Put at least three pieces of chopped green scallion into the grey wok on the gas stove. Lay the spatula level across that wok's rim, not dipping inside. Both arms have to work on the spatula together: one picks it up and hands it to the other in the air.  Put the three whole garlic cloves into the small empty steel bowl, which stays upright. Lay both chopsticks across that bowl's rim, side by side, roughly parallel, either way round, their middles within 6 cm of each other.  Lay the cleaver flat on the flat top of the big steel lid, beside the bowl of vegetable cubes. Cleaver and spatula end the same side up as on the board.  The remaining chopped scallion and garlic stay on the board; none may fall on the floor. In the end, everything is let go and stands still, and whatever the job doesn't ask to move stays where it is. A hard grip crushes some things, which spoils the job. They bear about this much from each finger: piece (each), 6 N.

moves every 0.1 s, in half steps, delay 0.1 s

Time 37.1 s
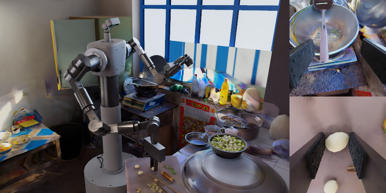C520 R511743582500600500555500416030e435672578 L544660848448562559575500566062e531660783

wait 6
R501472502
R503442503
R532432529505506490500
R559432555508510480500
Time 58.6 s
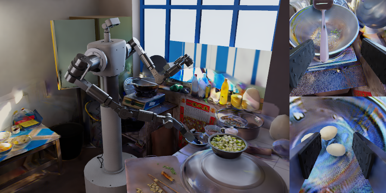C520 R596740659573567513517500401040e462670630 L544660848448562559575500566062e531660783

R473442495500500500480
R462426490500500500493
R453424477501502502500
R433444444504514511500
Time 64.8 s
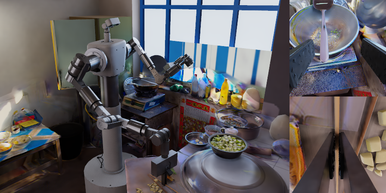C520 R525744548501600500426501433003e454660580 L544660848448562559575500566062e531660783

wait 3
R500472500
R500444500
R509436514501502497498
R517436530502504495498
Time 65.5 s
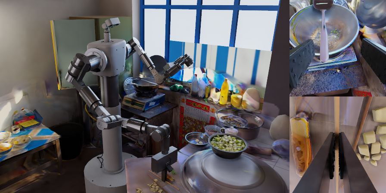C520 R526735549501600500426501433003e454661581 L544660848448562559575500566062e531660783

R536442564506508487498
R556448588510512481498
R559460602510514481498
R560464606510514479498
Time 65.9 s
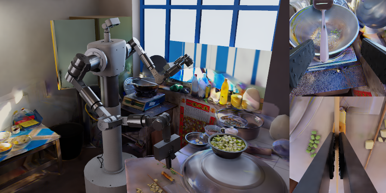C520 R536723565514599505421514441003e455664587 L544660848448562559575500566062e531660783

R561476610510512481498
R565484608510512481498
R564492611510512479498
R564498611510512479498
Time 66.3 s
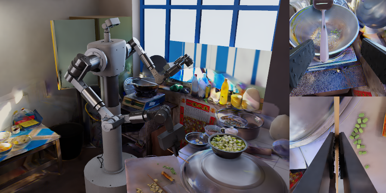C520 R550719589529595510419530450003e456668601 L544660848448562559575500566062e531660783

R565500613510512481498
R565498613510512481498
R564496611510512481498
R564496611510514481498
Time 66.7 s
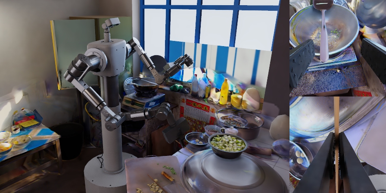C520 R564718613544589514420545461003e456672617 L544660848448562559575500566062e531660783

R564496611510514479498
R564498611510512479498
R563504607508512482498
R565506602508512482498
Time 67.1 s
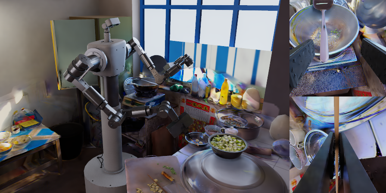C520 R579718635558580514424560474003e457672632 L544660848448562559575500566062e531660783

R563512592508510482498
R560516582507510485498
R559520579507510485498e516484522
R560524576507510485498e522480513
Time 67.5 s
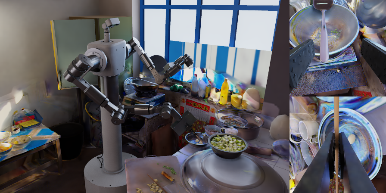C520 R592722654569571513430570484003e459670641 L544660848448562559575500566062e531660783

R550530554507506489498
R539532537504504492498
R527536522
R519542510
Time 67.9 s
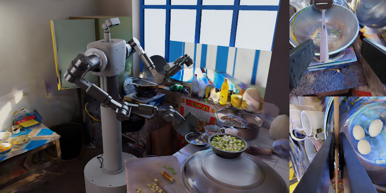C520 R600729663573567512434574489003e464665643 L544660848448562559575500566062e531660783

R508524505
R503504501
hold
hold
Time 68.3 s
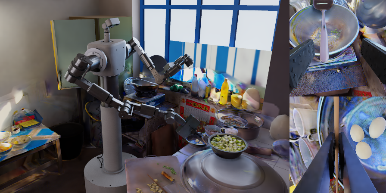C520 R602732663573567512434574489003e466663642 L544660848448562559575500566062e531660783

hold
hold
R500502500
R500504500
R500506500
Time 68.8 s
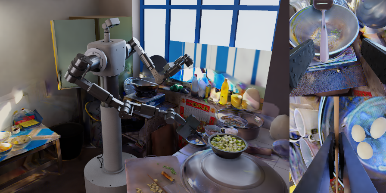C520 R602732663573567512434574489003e466663642 L544660848448562559575500566062e531660783

R500504500
R499504498
R500506500
R500506500
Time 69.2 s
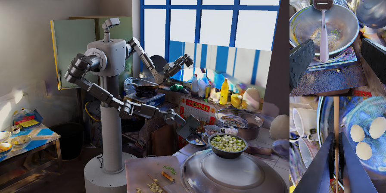C520 R602734663573567512434574489003e467662642 L544660848448562559575500566062e531660783

R500504500
R499506498
R499506498
R500504500
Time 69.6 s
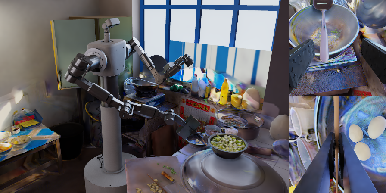C520 R602734664573567513434575489003e467662642 L544660848448562559575500566062e531660783

R500504500e504502488
R500500500
R500500500
hold
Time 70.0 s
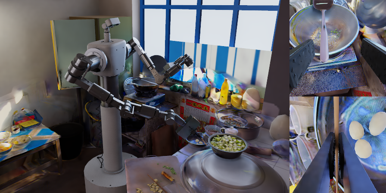C520 R602734665574567513434575490003e467662641 L544660848448562559575500566062e531660783

hold
hold
hold
R500500500500500500540
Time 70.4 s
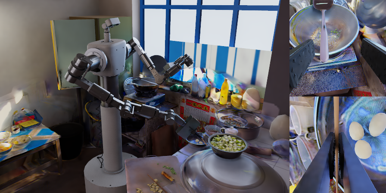C520 R602734665574566513434575489003e467662641 L544660848448562559575500566062e531660783

R500500500500500500540
R500500500500500500527
R500500500500500500505
hold
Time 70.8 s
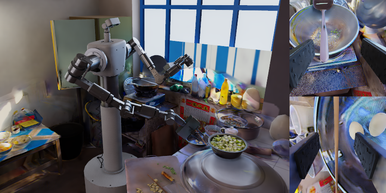C520 R602734665574567513434575489046e467663641 L544660848448562559575500566062e531660783

hold
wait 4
R482480496
R463462492
R451454475492500503500
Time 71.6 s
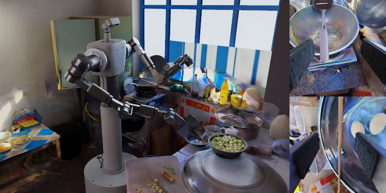C520 R598730664574566513435575489046e462667641 L544660848448562559575500566062e531660783

R435462462486500507500
R429454441477500508500
R425452427474500510500e462534465
R427466410471500513500e471528449
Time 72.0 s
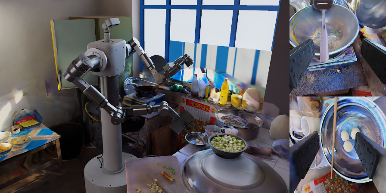C520 R584719652570572503430568478046e452675639 L544660848448562559575500566062e531660783

R434478394468500512500
R438492389470500511500
R443506385471500513500
R445510379471500513500
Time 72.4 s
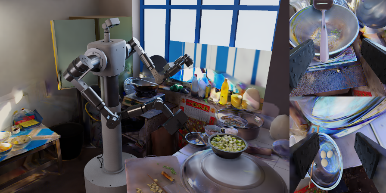C520 R570718629563577485425555463046e446680628 L544660848448562559575500566062e531660783

R445508379471500513500
R446506381469500514500
R446506381470500511500
R446506381470500511500
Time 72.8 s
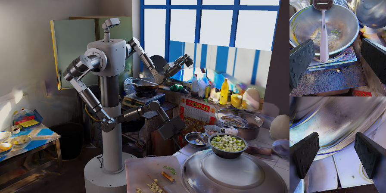C520 R559719603556577468421538452046e441682616 L544660848448562559575500566062e531660783

R443508380469502514500
R444508382471502513500
R447510383470500511500
R451518396474500510500
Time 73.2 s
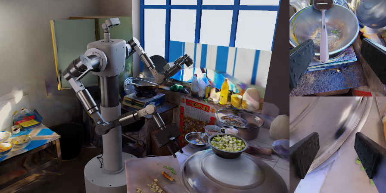C520 R547721578549572451418519446046e434684605 L544660848448562559575500566062e531660783

R454524410476500511500
R457530418476500511500
R460534421477500508500
R477542449487500505500
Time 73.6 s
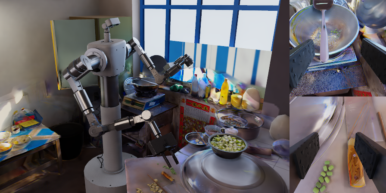C520 R538726560544565439417503444046e427685598 L544660848448562559575500566062e531660783

R490550472
R498528488
R499506498
hold
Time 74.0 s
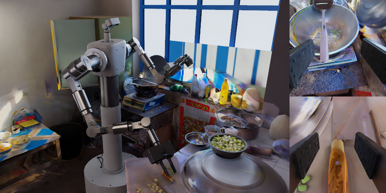C520 R536733555543565437417501444046e425685597 L544660848448562559575500566062e531660783

hold
R504512492
R508526486
R505528490
R502524495
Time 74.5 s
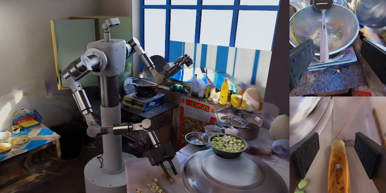C520 R538737554544565437417501444046e425685596 L544660848448562559575500566062e531660783

R501520497
R500520500
R500512500
hold
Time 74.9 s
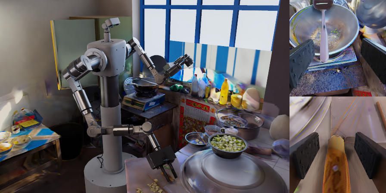C520 R538741553543564437417501444046e425685597 L544660848448562559575500566062e531660783

hold
hold
R500500500500500500460
R500500500498500501460
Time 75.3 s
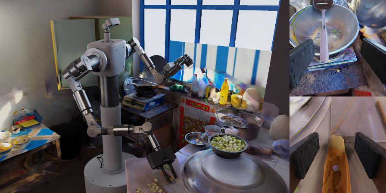C520 R538741553543564437417501444027e425685597 L544660848448562559575500566062e531660783

R500500500500500500473
R500500500500500500477
R500500500500500500477
R501500502500500500477
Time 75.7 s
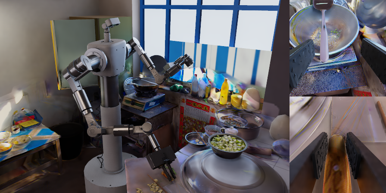C520 R538741553543564437417501444024e425685597 L544660848448562559575500566062e531660783

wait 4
R500472500
R500444500
R510430498500496500490
R519424499500494500490
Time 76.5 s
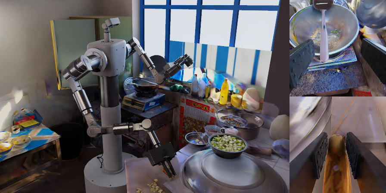C520 R538732554544565438418501443024e427684595 L544660848448562559575500566062e531660783

R551426505499482498490
R579430512499472498490
R597444514499470498490
R605462515499468498490
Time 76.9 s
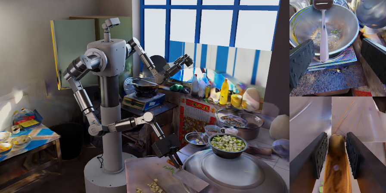C520 R554718557555564447430501429024e433679590 L544660848448562559575500566062e531660783

R610480515499468498490
R612488516499470498490
R612490516500470500490
R613490518500470500490
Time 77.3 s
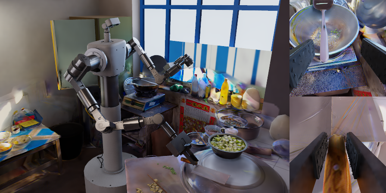C520 R577716559566564461449500414024e446670586 L544660848448562559575500566062e531660783

R609492518501470497490
R604492517501470497490
R575508513501482497490
R548520508502492499490e545472530
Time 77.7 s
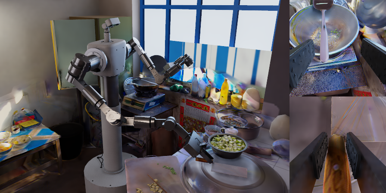C520 R598715562574563475467501406024e460661587 L544660848448562559575500566062e531660783

R529532504
R518538504
R508522504
R503504501
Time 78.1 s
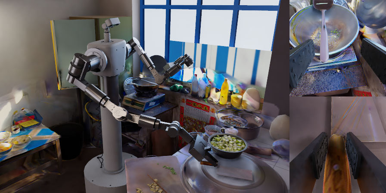C520 R601722563573564476468500405024e466657592 L544660848448562559575500566062e531660783

hold
hold
R500500500
R500502500
R500504500
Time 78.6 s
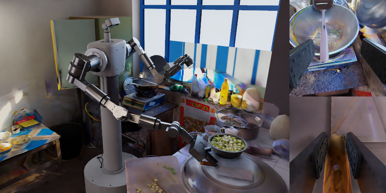C520 R602722563573563476468501405024e466657592 L544660848448562559575500566062e531660783

R500506500
R501504502
R500504500
R500504500
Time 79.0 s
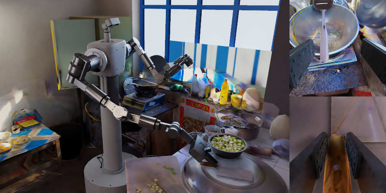C520 R602723563573564476468501405024e467657593 L544660848448562559575500566062e531660783

R500504500
R500504500
R500504500
R502504499
